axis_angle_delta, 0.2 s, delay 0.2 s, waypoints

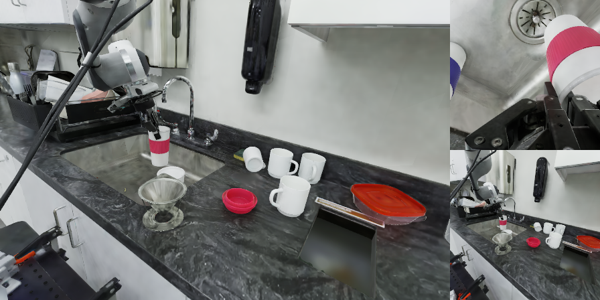R 612 193 72, 24 -26 -94, 79 61 3, 8. Camera 29 -464 378, 80 47 -38, 53 -84 9

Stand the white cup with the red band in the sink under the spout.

position: 1.6 1.6 -3.5; rotation: 0.70 -0.53 -0.48 1.2; gripper: 0.0
